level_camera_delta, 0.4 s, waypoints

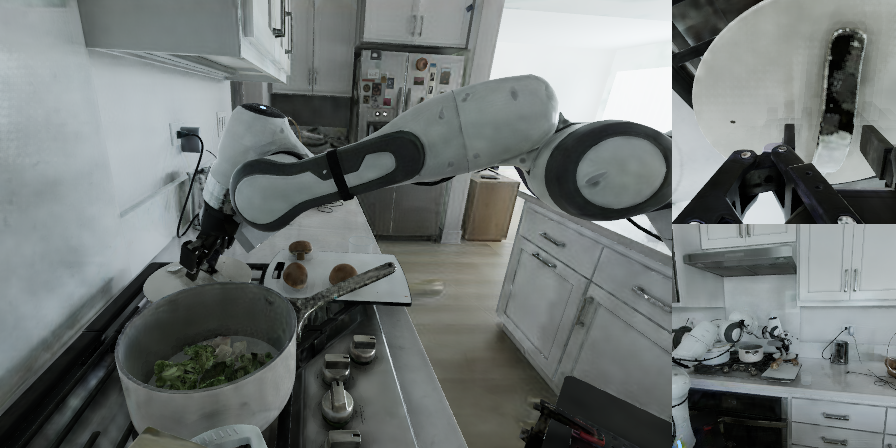R -252 326 577, -41 90 14, -33 0 -94, 50. Camera 408, 2 35 94, 100 -5 0

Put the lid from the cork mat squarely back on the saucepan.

R499499501501503503450
